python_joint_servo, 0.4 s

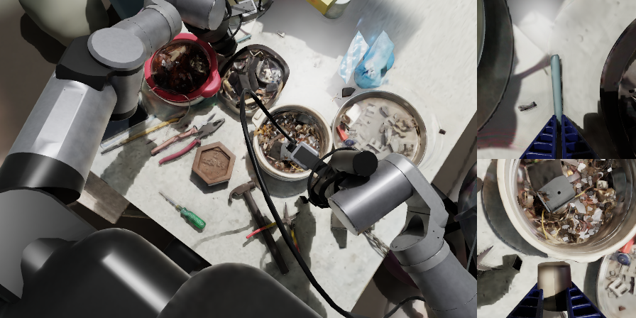R joints -61 -38 57 -106 -57 83 -106, 365 -36 120, 14 24 -96, 99 -1 14, 22. L joints -63 42 -73 -25 105 42 131, 541 364 13, 37 -9 -92, -49 -87 -10, 7. Camera 163 44 889, 15 12 -98, 61 -79 0
right.servo_j([-1.070, -0.669, 0.996, -1.849, -0.999, 1.449, -1.857])
right.gripper.move(0.022)
left.servo_j([-1.108, 0.741, -1.268, -0.429, 1.828, 0.737, 2.295])
left.gripper.move(0.007)

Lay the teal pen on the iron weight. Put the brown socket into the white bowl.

right.servo_j([-1.153, -0.538, 1.006, -1.651, -0.976, 1.416, -1.899])
right.gripper.move(0.000)
left.gripper.move(0.002)
